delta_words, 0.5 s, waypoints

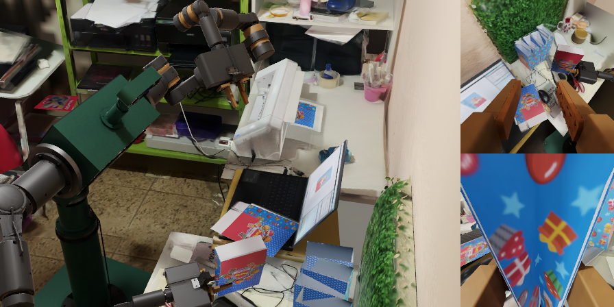R -12 1148 1047, 95 -1 33, 32 21 -92, 23. L 26 771 1339, 37 70 -61, -85 0 -53, 27. Base. Camera 1283, 0 58 82, 100 0 0

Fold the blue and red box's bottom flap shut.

R right 21 up 43 away 43 cw 12 close 23 L right 0 tipaway 0 close 1 B500500498
